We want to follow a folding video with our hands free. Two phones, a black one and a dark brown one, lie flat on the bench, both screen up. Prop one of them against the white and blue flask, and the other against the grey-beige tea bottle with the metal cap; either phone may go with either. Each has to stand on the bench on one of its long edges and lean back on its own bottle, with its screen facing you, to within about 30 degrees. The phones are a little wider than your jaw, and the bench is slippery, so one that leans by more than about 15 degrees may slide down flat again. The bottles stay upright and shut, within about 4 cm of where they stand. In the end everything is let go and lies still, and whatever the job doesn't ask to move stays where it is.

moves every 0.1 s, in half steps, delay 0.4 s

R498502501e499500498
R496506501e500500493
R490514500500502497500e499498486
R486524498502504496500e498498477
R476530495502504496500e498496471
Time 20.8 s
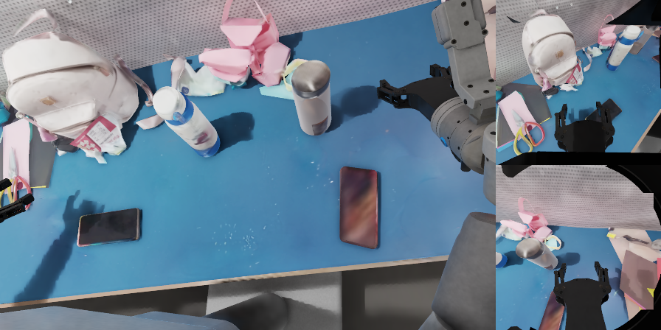C568 R537628325486561578598498519073e526617202 L347630288539559571589496454073e362600173

R472536493500506497500e499496468
R469540488499506498500e498494467
R468544484497508500500e498492464
R468548477497512500500e497490460
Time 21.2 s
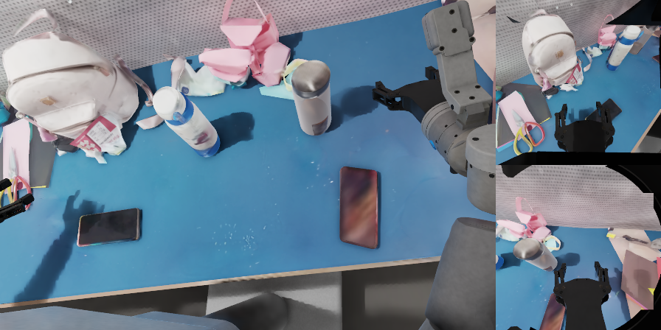C568 R535631326489559580599496516073e526617199 L347630288539559571589496454073e362600173

R466552471496514501500e498488457
R465556464494514502500e498488457
R468556457492514503500e497486460
R470556450489516506500e497486460
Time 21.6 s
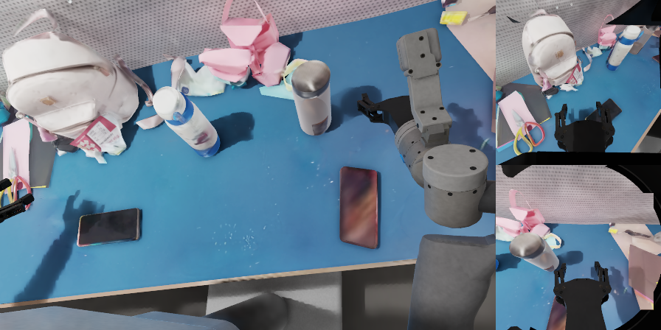C568 R530638324495559580599495510073e525616193 L347630288539559571589496454073e362600173

R473554448488516504500e498486464
R476550448488514504500e498486467
R479544448488514504500e498486471
R485536454490512503500e499488476
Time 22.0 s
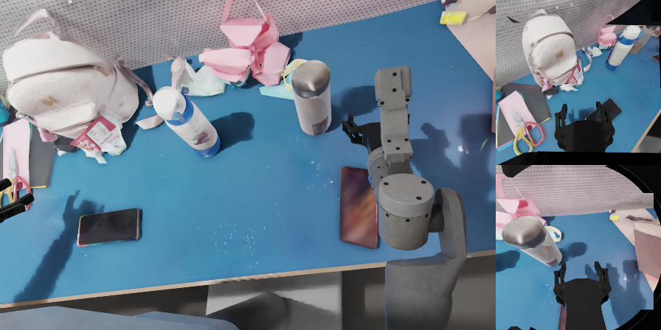C568 R524649316504563577600498496073e525613184 L347630288539559571589496454073e362600173

R486528465491508502500e500490483
R493518478496504501500e500494490
R496506491e501496494
R499502496
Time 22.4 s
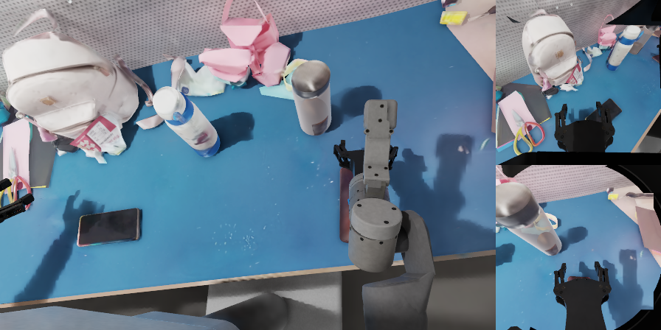C568 R521657307510569572599500487073e524611180 L347630288539559571589496454073e362600173

hold
hold
hold
L501502502e500500500
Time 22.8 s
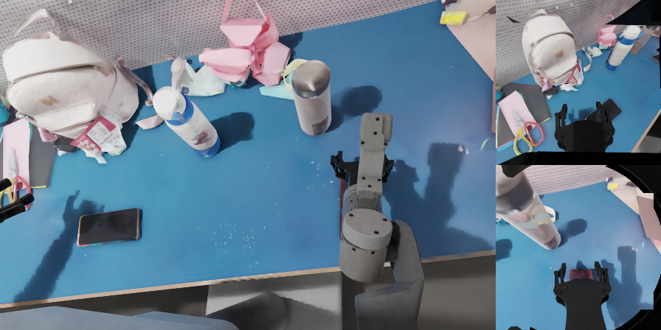C568 R520660303511571570599500484073e524610177 L347630288539559571589496454073e362600173

L505508506500498500500e500498497
L508518511500494500500e504496495
L516528515498492501500e506494491
L522534516498490501500e507494490
L529540518498488501500e508492487
L534546515498486501500e509490486
L538548511497486500500e511490484
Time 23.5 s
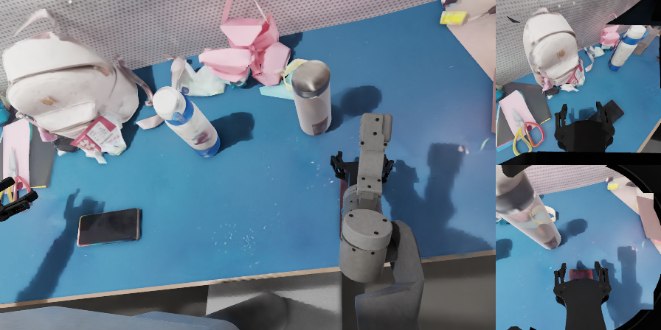C568 R520660303511571570599500484073e524610177 L347633291535559573591498458073e363599172

L542550506497484500500e511488484
L544550502496482501500e510488483
L546550495494480499500e511486482
L547548490492480499500e511486484
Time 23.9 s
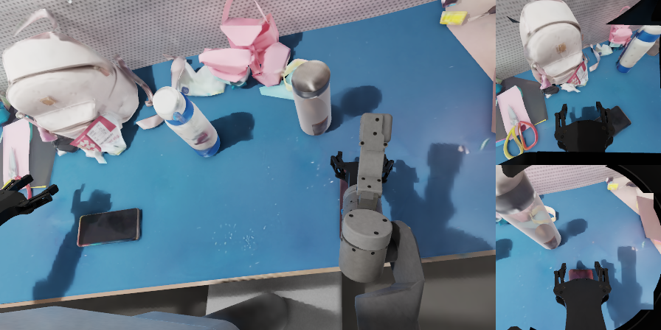C568 R520660303511571570599500484073e524610177 L352641294526560576595499468073e364598170

L547544483492480499500e511486484
L546538478492480499500e512486483
L543536471492480499500e512486483
L539532469492482499500e511486484
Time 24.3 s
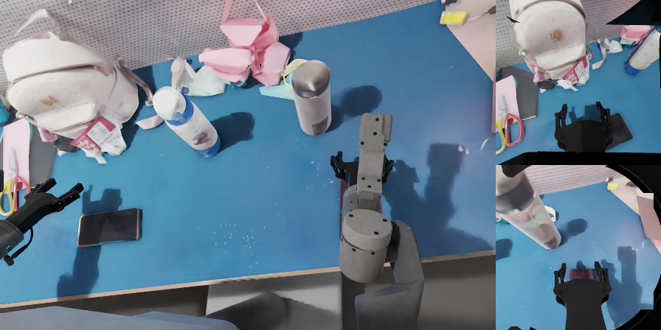C568 R520660303511571570599500484073e524610177 L359651295513563577599500483073e366595166

L536526468492484499500e509488486
L531520472493486500500e507490490
L527516472493490500500e506492491
L522512479494492499500e505494494
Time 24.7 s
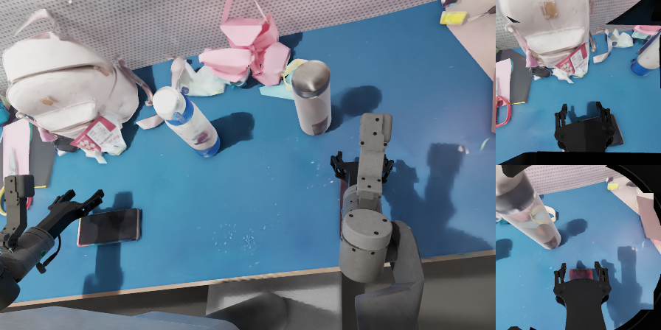C568 R520660303511571570599500484073e524610177 L365657290503566575600500497073e368593164

L512506486496496498500e504496495
L507502492e503498498
hold
hold
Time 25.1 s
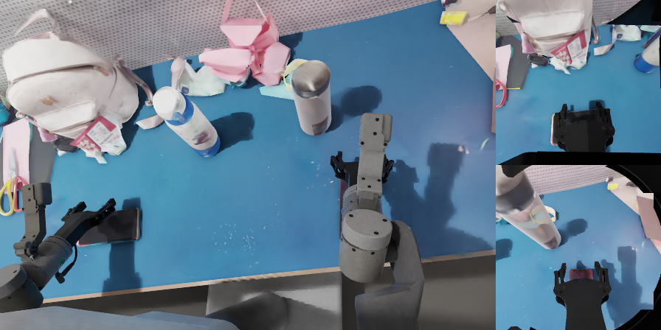C568 R520660303511571570599500484073e524610177 L370661285495570571600501506073e370591162

hold
hold
R498504501500500500465 L500502503500500500489
R500506503500500500465 L500506503500500500489
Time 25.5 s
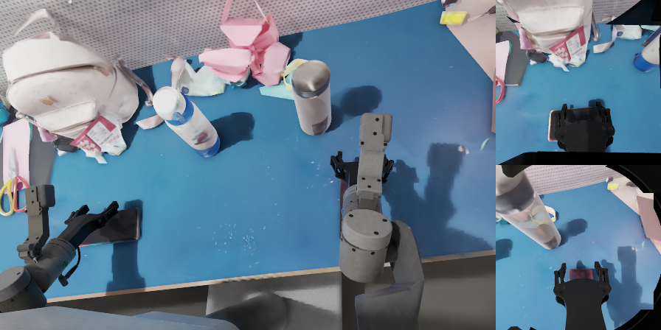C568 R520660303511571570599500484073e524610177 L371662284495571570600500507073e370591161

R501508504498502501476 L499506506500500500492
R501506504500502500493 L502506506
R499508506 L502506506
R500510503 L499508506
R501508504 L499508506
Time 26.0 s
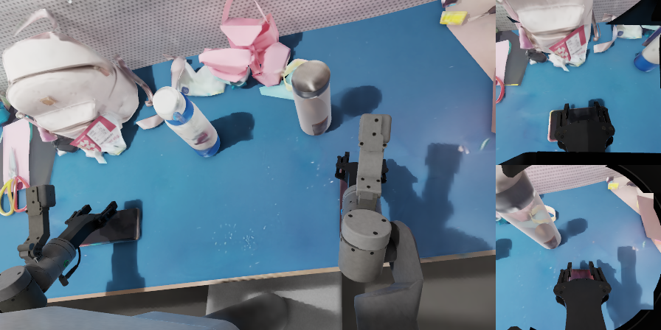C568 R520661304511571570599500484039e524610177 L371662284495571570600500507062e370591162

R499508506 L500506507
R499508506 L500506507
R498508504 L499506506
R499508506 L499508506
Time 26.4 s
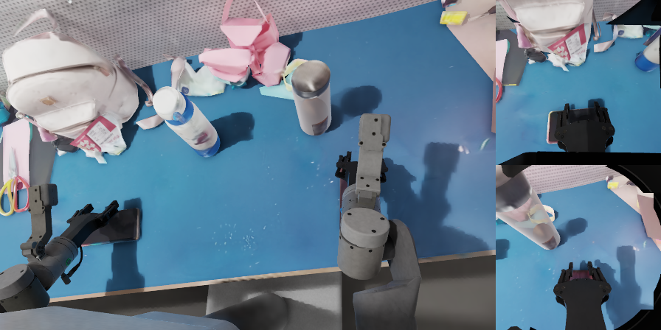C568 R520662304512571570599500483038e524610178 L371664285495571570600500507062e370592162

R499508506 L499506506
R499508506 L500506507
R498508504500502500500 L500506507
R501508504 L499506508
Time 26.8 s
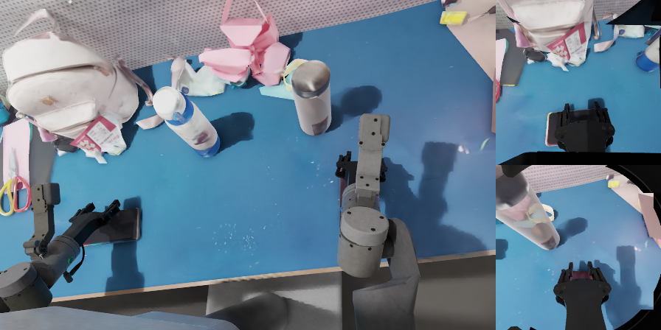C568 R520664305512571570599500483038e524611179 L371665285495571570600500507062e370593163

R499508506 L498506507
R501508504 L499506506
R498506504 L500506507501498502500
R498508504 L500506507
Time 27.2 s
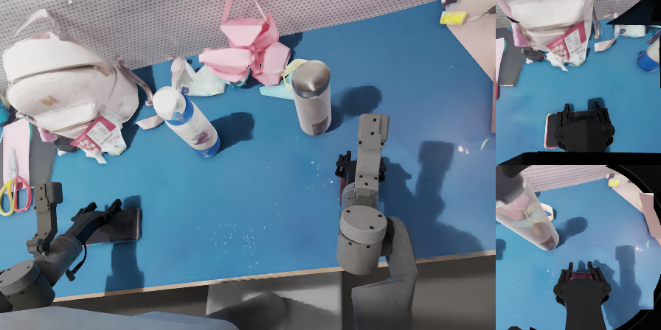C568 R520665305513570570599499483038e524611180 L371666286495571570600500507062e370594164

R499508506498502501500 L502508506
R499508506 L501508504
R499508506 L499508506
R498508504 L499506506
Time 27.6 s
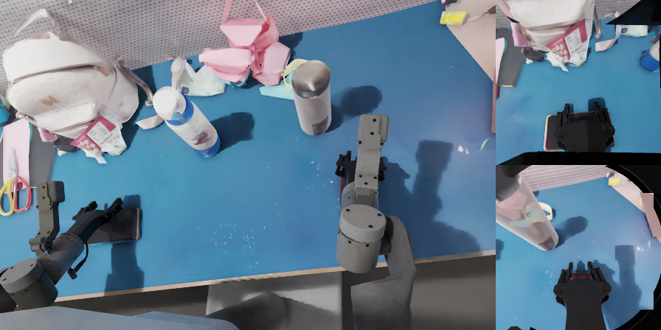C568 R520666306513570570598499483038e523612180 L371667287494571570600500508062e370596165

R498508504 L499506506
R498508504 L500508503
R500510503 L500508503
R498508501 L501508502
